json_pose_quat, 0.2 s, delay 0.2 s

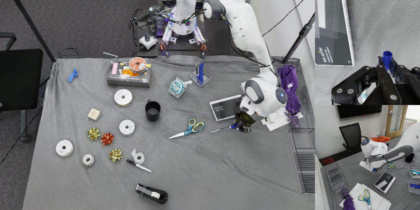R 679 244 66, 2 -31 -95, 97 22 -5, 17. Camera 1208 -183 1381, -45 1 -90, 0 100 1
{"arm": {"position": [0.679, 0.244, 0.066], "rotation": [0.103, 0.613, 0.775, -0.115], "gripper": 0.017}}

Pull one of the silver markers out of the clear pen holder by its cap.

{"arm": {"position": [0.716, 0.258, 0.015], "rotation": [0.135, 0.632, 0.754, -0.116], "gripper": 0.000}}
